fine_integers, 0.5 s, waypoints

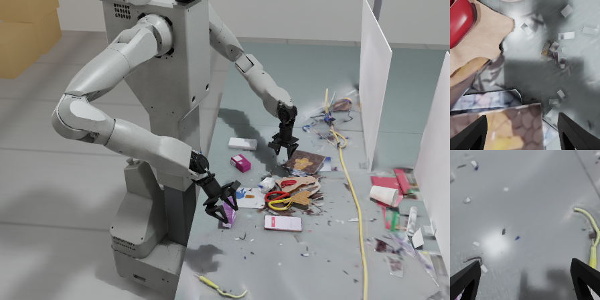R 475 -424 204, 63 -3 -77, -2 -100 2, 77. L 479 137 104, 1 -7 -100, -97 25 -3, 59. Base. Head 0 57. Camera 986 -1529 1310, -36 74 -56, 90 43 0
47463,-42373,20375,29304,-180,10476,7703,47898,13689,10362,19004,-24587,988,5913,0,0,0,8,9928

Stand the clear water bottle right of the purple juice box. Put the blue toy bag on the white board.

51764,-48346,21970,28643,-1687,10775,7641,49053,20897,10978,20012,-23857,1413,5895,0,-2,5,0,9920
